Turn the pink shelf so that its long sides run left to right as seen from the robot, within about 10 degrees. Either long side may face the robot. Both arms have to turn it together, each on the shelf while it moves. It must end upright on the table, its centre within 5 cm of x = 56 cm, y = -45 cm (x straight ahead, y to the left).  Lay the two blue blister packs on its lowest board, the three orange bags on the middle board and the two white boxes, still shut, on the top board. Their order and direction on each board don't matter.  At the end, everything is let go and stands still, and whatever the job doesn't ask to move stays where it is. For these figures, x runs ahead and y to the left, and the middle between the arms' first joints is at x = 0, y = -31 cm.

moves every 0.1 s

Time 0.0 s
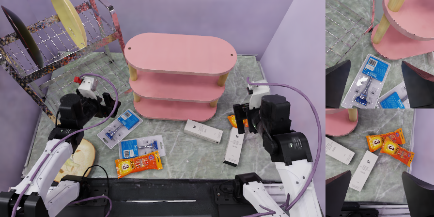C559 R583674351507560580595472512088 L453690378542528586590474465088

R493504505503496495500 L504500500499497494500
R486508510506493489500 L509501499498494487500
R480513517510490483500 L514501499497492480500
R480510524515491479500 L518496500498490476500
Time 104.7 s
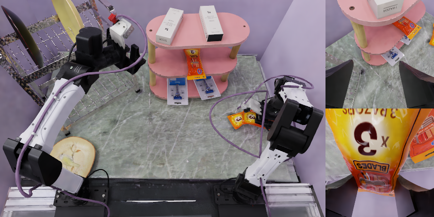C559 R618725370492600498520504598055 L482648398566527570573499431079

R460497491501515496490
R459497490501517495490
R456499488500517496490
R456500487500518496490
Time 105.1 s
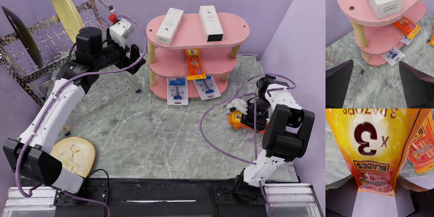C559 R604725368495600498529503596055 L482648398566527570573499431079

R457500487500519496490
R457500487500519496490
R457500487500519496490
R457501487500519496490
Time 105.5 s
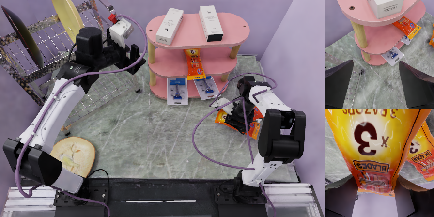C559 R590725366499600498540503592055 L482648398566527570573499431079

R457502486500519496490
R457503486499520496490
R458504487499520496490
R473504489500516497490
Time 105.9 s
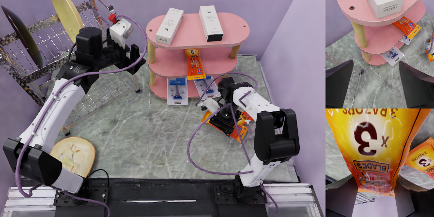C559 R575726363501600497551502586055 L482648398566527570573499431079

R480512491499515497490
R485519493499513498490
R485524493498511497490
R485525492498509497490
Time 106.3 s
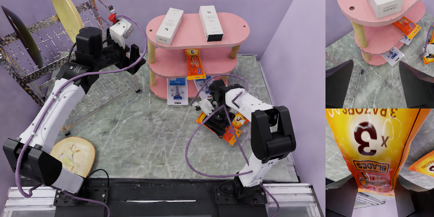C559 R570729362503600496559501581055 L482648398566527570573499431079

R490518494499507498490
R496516496500506499490
R500515496500504499490
R502517496499503499490
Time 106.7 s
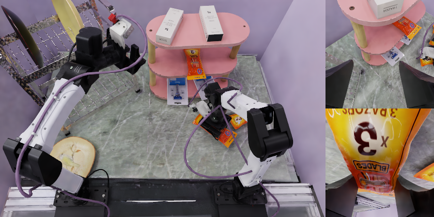C559 R567733362503600497562501579055 L482648398566527570573499431079

R502517495
R502516496
R502515496
R502515495
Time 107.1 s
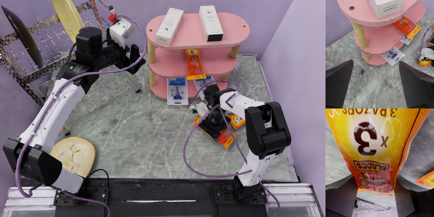C559 R567736362503600496562501578055 L482648398566527570573499431079

R502512495
R502510495
R502507495
R502506495
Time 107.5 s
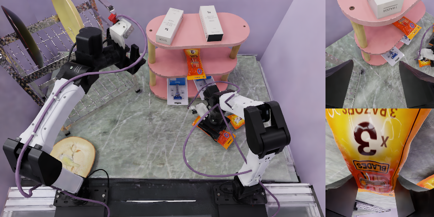C559 R567737362502600497562501578055 L482648398566527570573499431079

R503506494
R503506494
R502505494
R502503497
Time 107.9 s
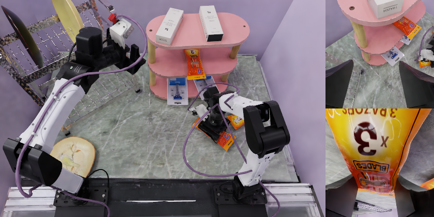C559 R568739361503600495563502578055 L482648398566527570573499431079

hold
hold
hold
hold
R500500499500500500533
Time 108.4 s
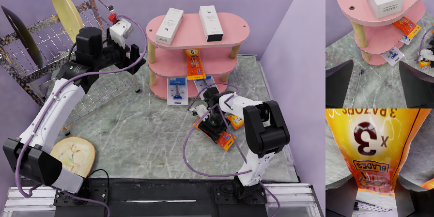C559 R568739361503600495563501578056 L482648398566527570573499431079

R500499499500500500533
R500499499500500500531
hold
R501497499504500505500
